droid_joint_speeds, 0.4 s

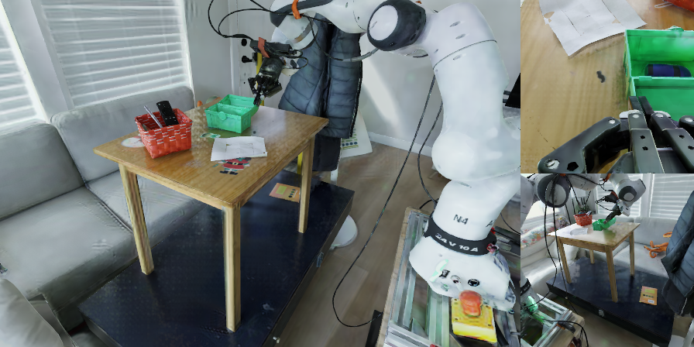R joints -40 41 16 -66 31 81 58, 638 -157 75, -3 76 -65, 100 7 4, 4. Camera 142 670 369, 43 -74 -52, -86 -51 0

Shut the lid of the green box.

[0.27, -0.41, -0.10, -0.37, -0.42, 0.43, 0.16, 1.00]
